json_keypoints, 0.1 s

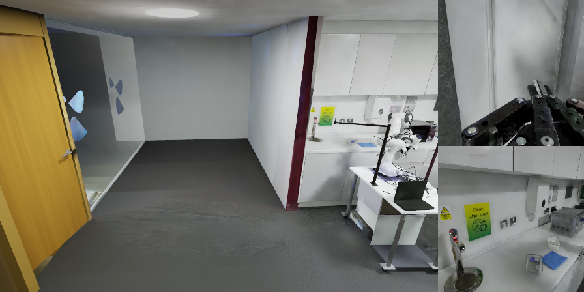R 377 -450 -62, 54 4 -84, 84 7 54, 0. Camera -2469 1889 1141, 93 0 -36, 0 -100 0
{"arm": {"points": [312.9, -454.8, 39.4, 368.7, -450.5, -67.3, 385.5, -449.1, -56.5]}}

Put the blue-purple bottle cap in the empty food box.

{"arm": {"points": [314.4, -423.4, 134.3, 351.0, -420.4, 19.6, 369.4, -419.1, 27.2]}}
